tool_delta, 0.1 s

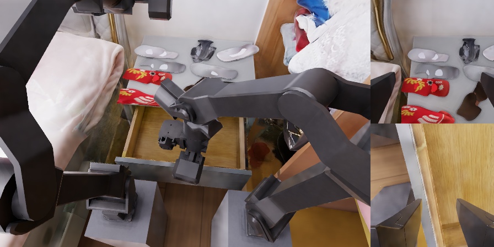R 28 537 258, 1 100 9, 28 -9 96, 33. L -111 267 472, 9 66 75, 99 0 -11, 86. Camera 879, 0 84 55, 100 0 0

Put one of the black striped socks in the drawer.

R506534495496503534501 L500500500500500500501
